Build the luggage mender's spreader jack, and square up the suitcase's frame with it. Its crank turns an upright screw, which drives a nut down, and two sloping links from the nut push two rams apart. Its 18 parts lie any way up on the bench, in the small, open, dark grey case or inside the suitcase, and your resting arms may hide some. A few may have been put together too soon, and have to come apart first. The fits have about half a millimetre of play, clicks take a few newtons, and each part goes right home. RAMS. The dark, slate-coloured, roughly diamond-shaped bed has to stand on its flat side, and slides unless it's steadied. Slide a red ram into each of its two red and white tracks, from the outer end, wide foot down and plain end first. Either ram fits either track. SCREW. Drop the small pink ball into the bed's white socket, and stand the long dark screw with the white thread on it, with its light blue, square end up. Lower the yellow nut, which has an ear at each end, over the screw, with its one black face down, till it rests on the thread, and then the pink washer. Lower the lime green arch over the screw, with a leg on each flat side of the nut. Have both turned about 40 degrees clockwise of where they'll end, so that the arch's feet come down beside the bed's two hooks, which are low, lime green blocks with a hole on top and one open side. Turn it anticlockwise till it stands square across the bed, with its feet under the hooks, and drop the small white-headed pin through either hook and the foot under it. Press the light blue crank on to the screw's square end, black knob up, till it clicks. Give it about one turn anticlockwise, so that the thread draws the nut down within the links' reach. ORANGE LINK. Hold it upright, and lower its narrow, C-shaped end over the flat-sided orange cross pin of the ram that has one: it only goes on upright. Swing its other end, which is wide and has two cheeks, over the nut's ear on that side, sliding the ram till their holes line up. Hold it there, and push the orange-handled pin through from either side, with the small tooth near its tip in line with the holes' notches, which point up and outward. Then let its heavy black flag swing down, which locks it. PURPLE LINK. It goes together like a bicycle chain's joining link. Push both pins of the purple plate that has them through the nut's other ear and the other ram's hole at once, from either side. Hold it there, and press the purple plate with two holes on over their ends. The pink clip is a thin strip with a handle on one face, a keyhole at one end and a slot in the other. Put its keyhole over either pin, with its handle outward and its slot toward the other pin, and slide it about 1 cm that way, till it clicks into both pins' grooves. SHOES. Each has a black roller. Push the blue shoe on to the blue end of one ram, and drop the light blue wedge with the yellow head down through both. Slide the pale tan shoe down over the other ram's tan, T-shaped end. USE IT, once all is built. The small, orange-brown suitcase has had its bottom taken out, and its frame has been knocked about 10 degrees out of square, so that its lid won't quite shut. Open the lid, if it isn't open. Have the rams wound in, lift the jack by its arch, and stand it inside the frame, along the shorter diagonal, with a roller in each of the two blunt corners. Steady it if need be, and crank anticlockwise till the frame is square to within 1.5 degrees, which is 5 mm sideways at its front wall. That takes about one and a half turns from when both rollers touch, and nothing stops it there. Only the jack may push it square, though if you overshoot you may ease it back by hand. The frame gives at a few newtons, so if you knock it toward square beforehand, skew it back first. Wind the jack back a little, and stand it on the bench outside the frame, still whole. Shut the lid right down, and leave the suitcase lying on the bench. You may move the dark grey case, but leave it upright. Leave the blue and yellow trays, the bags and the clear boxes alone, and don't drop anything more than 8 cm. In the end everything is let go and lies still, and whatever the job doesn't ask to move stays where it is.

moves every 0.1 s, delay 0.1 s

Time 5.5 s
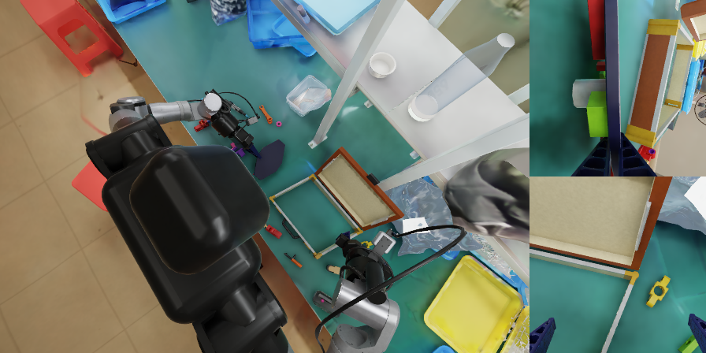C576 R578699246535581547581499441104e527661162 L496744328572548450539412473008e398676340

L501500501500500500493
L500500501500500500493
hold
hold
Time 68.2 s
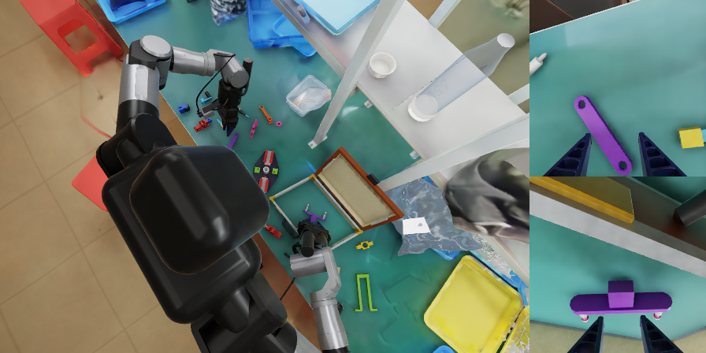C576 R548749265518591538408501540030e540660173 L457745357475586456461533586039e421647367

L491501504497521489500e491498499
L491501504497521489500e490497499
L491501504498522489500e490497499
L491501504498523489500e491498499
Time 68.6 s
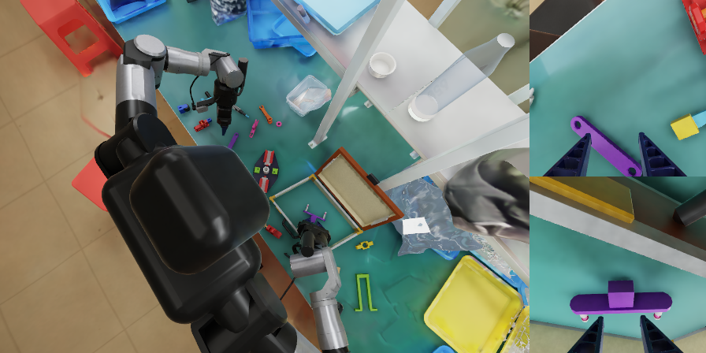C576 R548749265518591538408501540030e540660173 L453746358476589461496540592039e417646367

L491501504497523490500e491497499
L491501504497524490500e491497499
L491500505498524489500e490496499
L490500505498524489500e489495499
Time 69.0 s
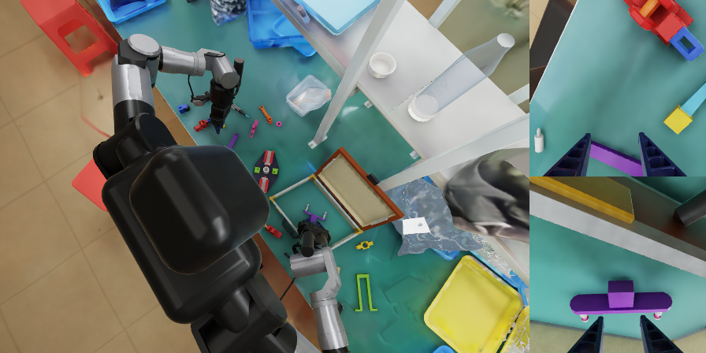C576 R548749265518591538408501540030e540660173 L449746360477591465534541585039e414645366

L490500504498525490500e491496499
L491499504498526491500e492497499
L491499504497526491500e492496499
L491499505497526491500e492496499
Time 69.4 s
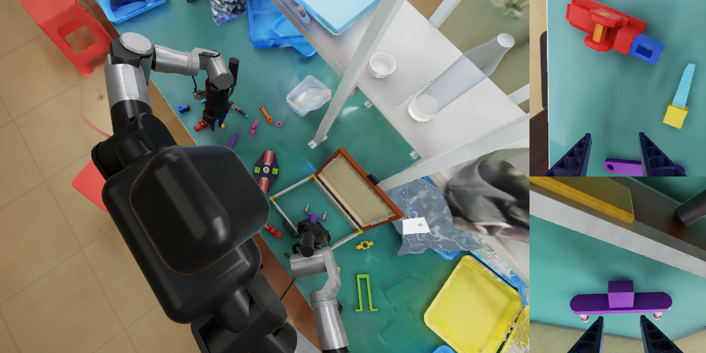C576 R548749265518591538408501540030e540660173 L445746362478593471568536563039e410643366

L491499505498525491500e491495498
L491498505498525491500e491495498
L491498505498526492500e492495498
L491498505498526493500e493495499
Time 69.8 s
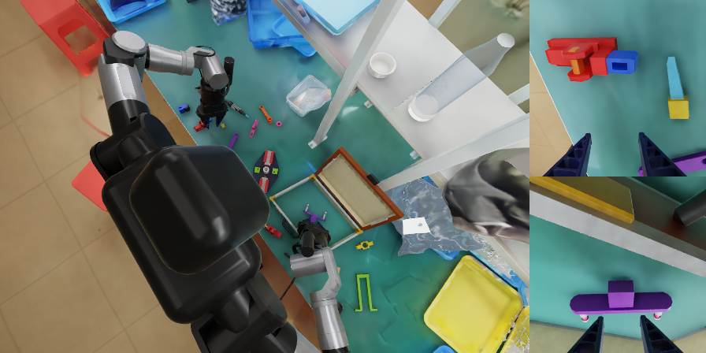C576 R548749265518591538408501540030e540660173 L441745364480595476591527532039e406641365

L492498504498525493500e493495499
L492498504498525493500e493495498
L492498504497525494500e494495499
L493498504498524494500e495495499
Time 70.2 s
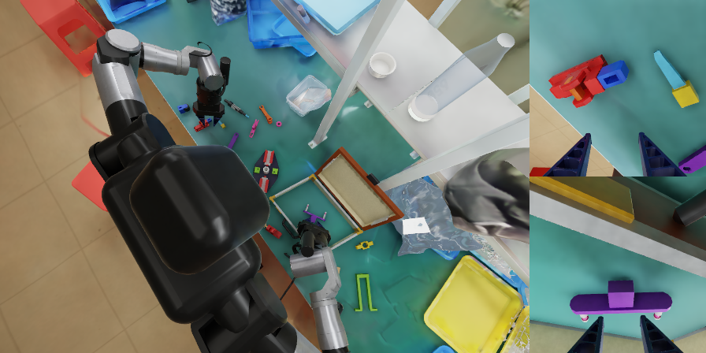C576 R548749265518591538408501540030e540660173 L438745366481596480598518495039e404639364

L493498505498523495500e494495498
L493497503498523495500e494495498
L493497504498522495500e495494499
L493497504498522496500e495495499
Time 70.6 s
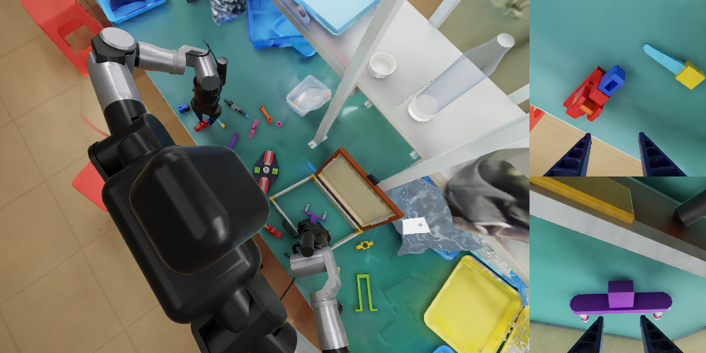C576 R548749265518591538408501540030e540660173 L435744368482597483592510462039e401637364

L494497504498521497500e496496499
L495497503498519497500e496496499
L495498503499518497500e496495499
L495498503499517497500e496495499
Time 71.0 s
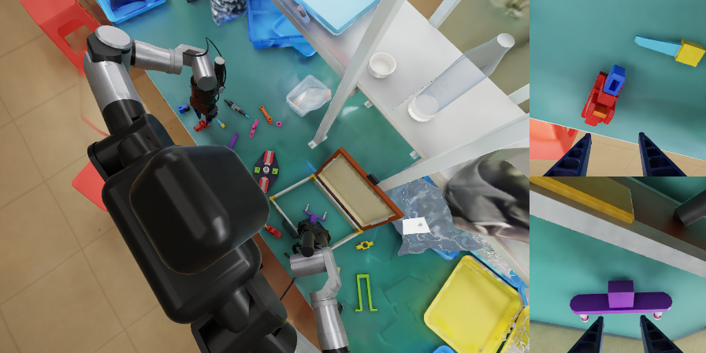C576 R548749265518591538408501540030e540660173 L433743370482597486578505437039e400636363

L496497502498516498500e497496499
L496497503498515498500e498497499
L497498502499514498500e498496499
L497499502499512499500e498497499
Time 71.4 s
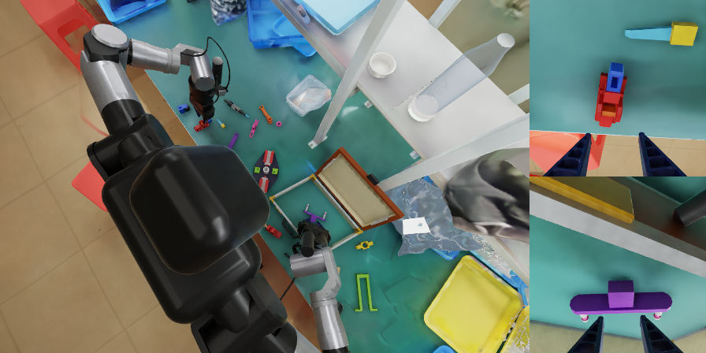C576 R548749265518591538408501540030e540660173 L431742371482598488562501422039e399634363

L498499501499510499500e498498499
L497498501499508499500e498497499
L498498501499507499500e498497499
L499499501500505499500e499498500
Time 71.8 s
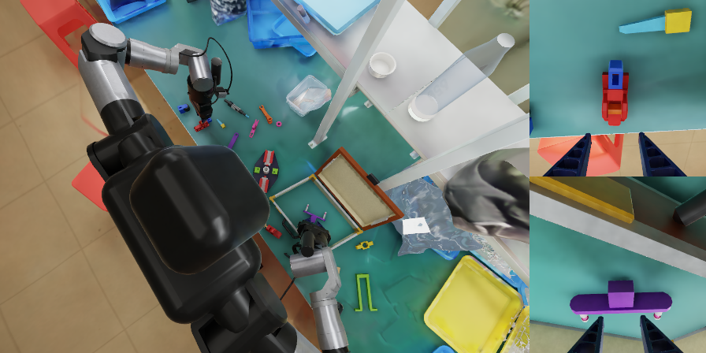C576 R548749265518591538408501540030e540660173 L430741372482598488552499415039e398633363

L500500500500503500500e499499500
Le500500500
hold
hold
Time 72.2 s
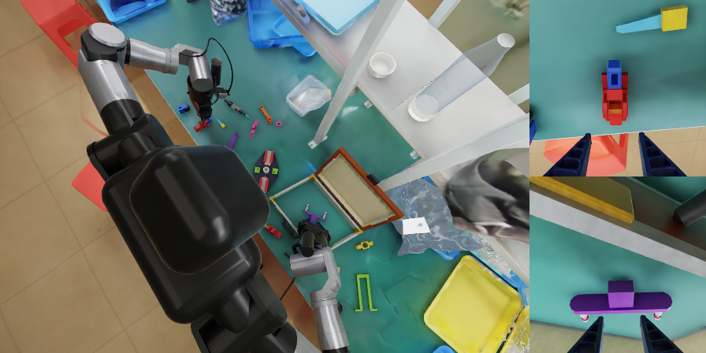C576 R548749265518591538408501540030e540660173 L431741372482598489551499414039e398634363

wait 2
L499508500
L498516499
L499517498
L499513499
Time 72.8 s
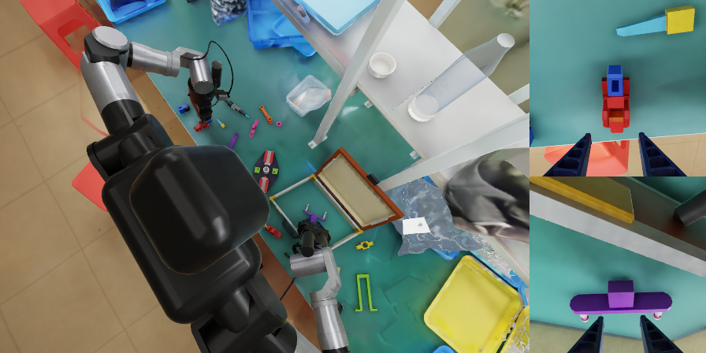C576 R548749265518591538408501540030e540660173 L430746371482598489550500413039e398636363

L500509500
L500507500500501499500
L500507500
L499506499
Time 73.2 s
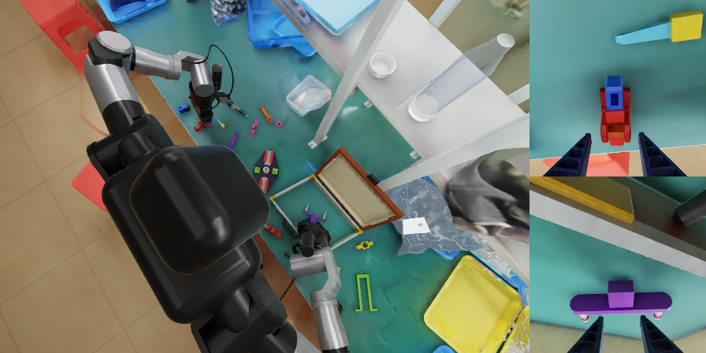C576 R548749265518591538408501540030e540660173 L430749372483598489549499413039e399639362

L498506499
L499506499
L499506499
L499505499
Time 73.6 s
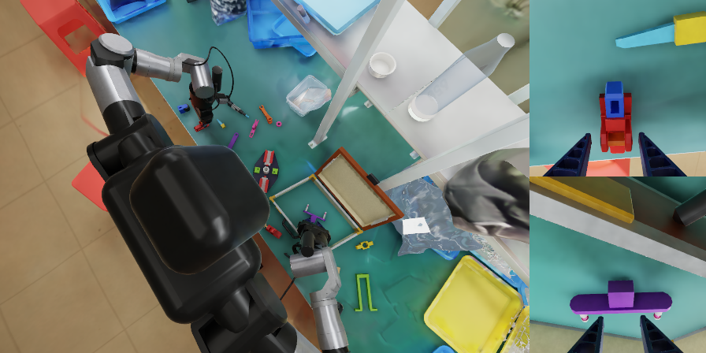C576 R548749265518591538408501540030e540660173 L430751371483598489549499413039e399641362

L499503500
L500502500500500500461
L500501499500500500461
L500500499500500500475
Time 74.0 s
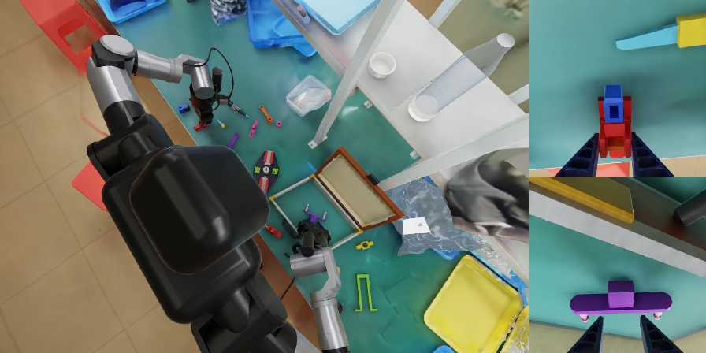C576 R548749265518591538408501540030e540660173 L429752371483598489549499413024e399641362

L500500499500500500477
L500500499500500500477
L500500500500500500477
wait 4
L500488500
L500475500
L501481501
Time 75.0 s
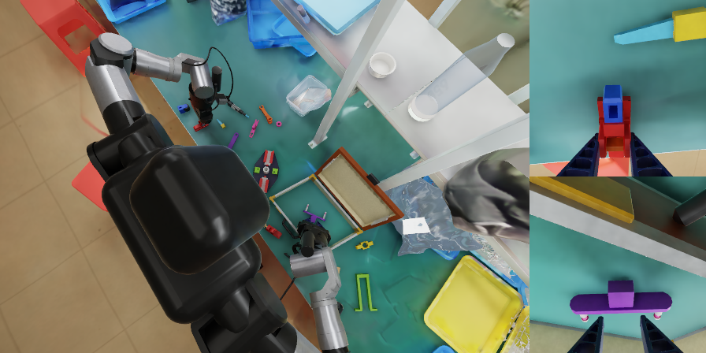C576 R548749265518591538408501540030e540660173 L429747371483598489550499413024e398639362

L500494500
hold
hold
hold
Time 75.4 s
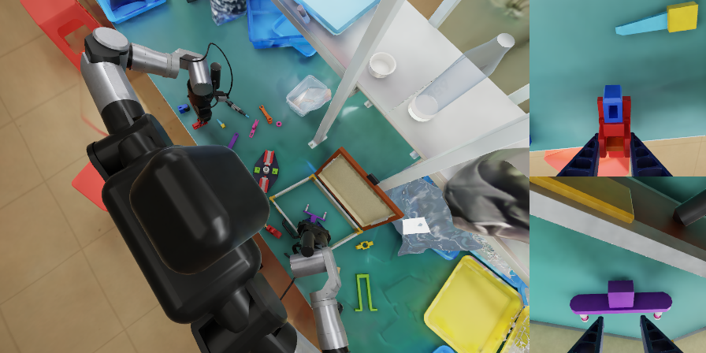C576 R548749265518591538408501540030e540660173 L429746371482598489549499413024e399637363

L504500500500498500490e502502501
L515499502500492499490e507505502
L529497504501486499490e513509505
L542494505501481498490e520512507
L553491503500477498490e526512508
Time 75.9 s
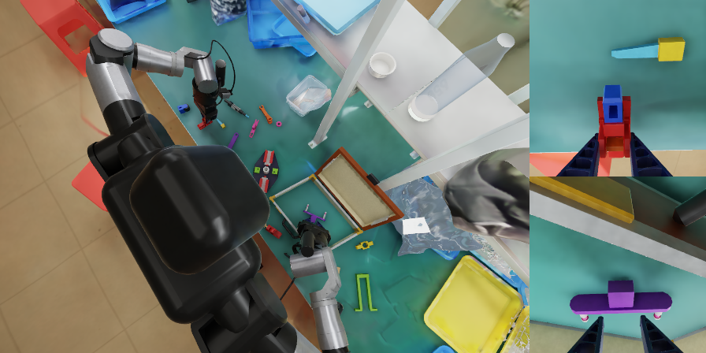C576 R548749265518591538408501540030e540660173 L440745371486598486565499424024e403639364

L560487503499476498490e532511509
L564482502499476498490e536508509
L563478500498477499490e537504508
L559476498498480500490e537502506
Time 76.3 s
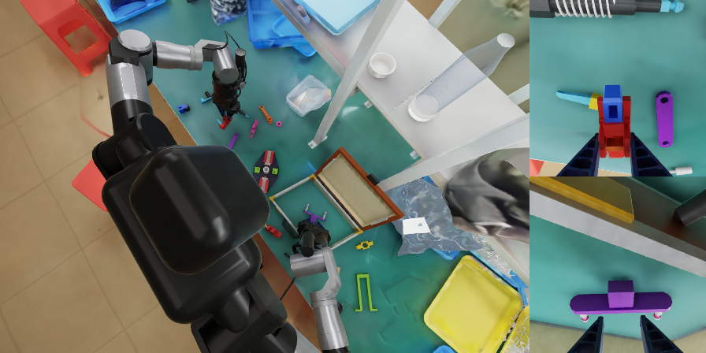C576 R548749265518591538408501540030e540660173 L464738371494598480588496452024e415642367

L551477498498484500490e533499504
L539481497499488500490e525497503
L523488499500492501490e516497501
L509494499e507499500
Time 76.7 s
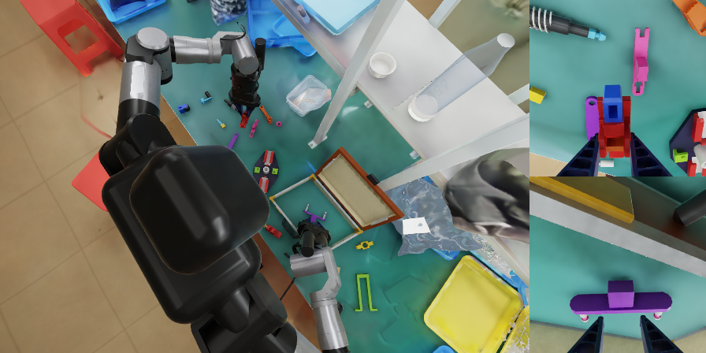C576 R548749265518591538408501540030e540660173 L481731369497597477595496469024e425642368

hold
hold
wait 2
L508507495499499500490e507504499
L528523480498495500490e526513496
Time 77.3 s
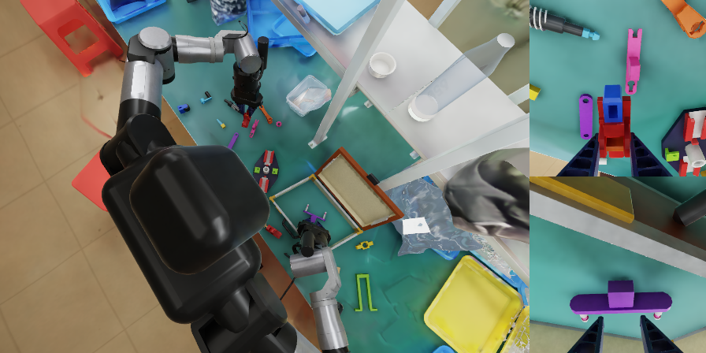C576 R548749265518591538408501540030e540660173 L482731369497597477595496471024e431644368

L550538465499492501490e547520491
L558542459502492502490e559520486
L552536466504494502490e556513483
L534522480504497501490e538506486
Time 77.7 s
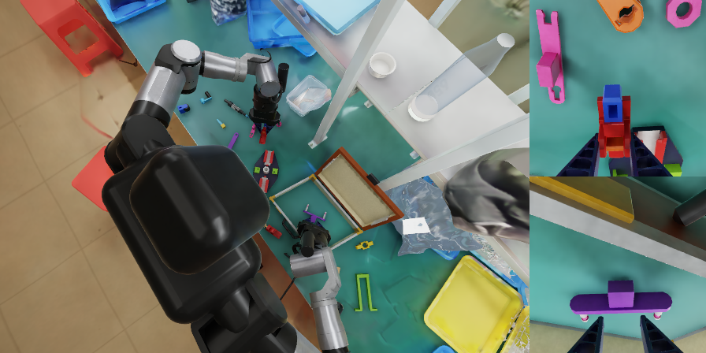C576 R548749265518591538408501540030e540660173 L503747353498597477598498482024e445649364

L514508495503499501490e516502494
L502501501
hold
hold
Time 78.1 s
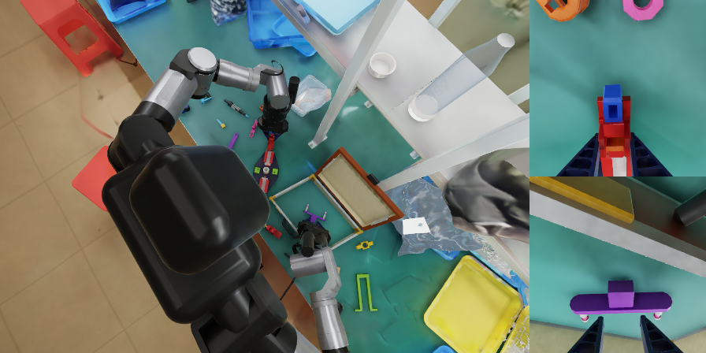C576 R548749265518591538408501540030e540660173 L506749351497598480598499482024e453651361

hold
R500500500500500500478
R500500500500500500478
R499500500500500500488
